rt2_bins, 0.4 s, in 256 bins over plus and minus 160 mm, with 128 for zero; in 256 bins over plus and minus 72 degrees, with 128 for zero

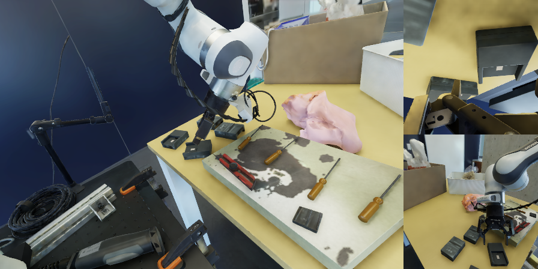R 534 144 57, -45 41 -79, -70 -71 4, 87. Camera 294 -361 377, 39 78 -49, 81 -55 -22

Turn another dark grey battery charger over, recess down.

0 122 122 123 127 126 131 0
